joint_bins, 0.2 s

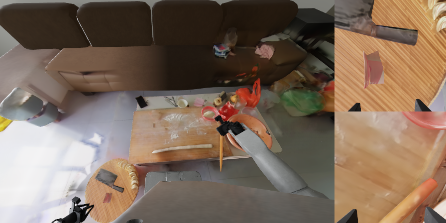R joints 8 -43 17 97 -7 -53 17, 477 -372 580, 39 -1 -92, 51 -83 23, 53. L joints -48 19 36 -69 3 4 61, -17 577 442, 38 -37 -85, -17 -93 33, 42. Torso joints -406. Base. Camera 158 59 1377, 52 -1 -86, -1 -100 0

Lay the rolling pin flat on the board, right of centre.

149 135 110 140 102 126 97 151 128 128 128 128 128 128 128 125 128 128 128 128
